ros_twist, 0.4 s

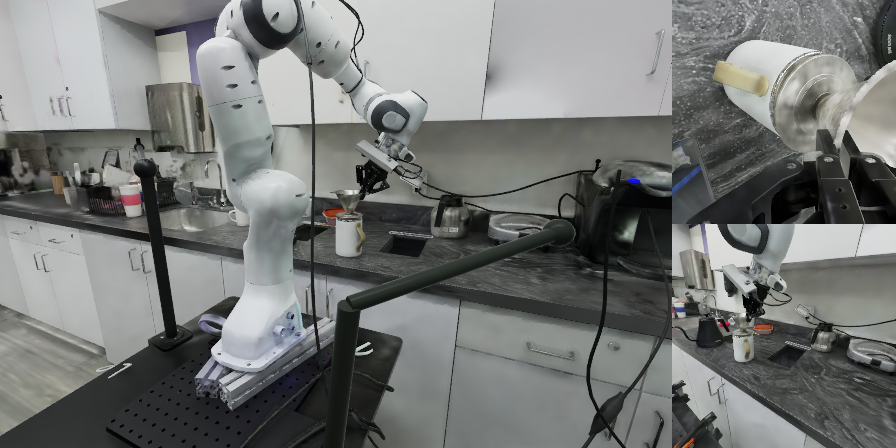R 421 -78 213, 8 50 -86, 13 85 51, 8. Camera -553 -419 389, 88 39 -26, 41 -91 0

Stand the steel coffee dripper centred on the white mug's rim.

twist: {linear: {x: 0.001, y: 0.001, z: 0.000}, angular: {x: 0.00, y: 0.00, z: 0.00}}
gripper: {position: 0.000}
